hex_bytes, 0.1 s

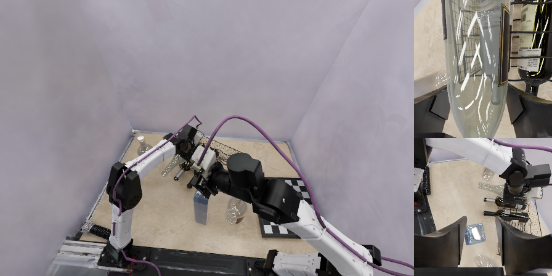R -17 463 279, -79 34 51, 45 -24 86, 50. L -107 711 565, 4 81 59, 81 32 -49, 82. Camera 873, 2 72 70, 100 -3 0

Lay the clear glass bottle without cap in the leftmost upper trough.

7A783479189276B81A6E080A80080C8038027FA86C
